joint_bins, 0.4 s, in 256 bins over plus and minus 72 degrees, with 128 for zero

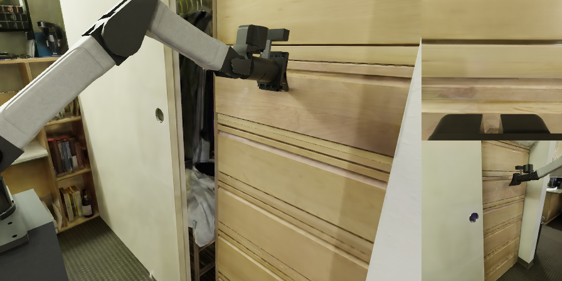R joints -7 144 116 18 -7 -1, 707 -63 132, 98 1 -17, 1 -100 0, 0. Camera 15 -509 274, 63 70 -35, 74 -67 -2

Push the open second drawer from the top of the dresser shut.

128 134 139 122 128 128 0
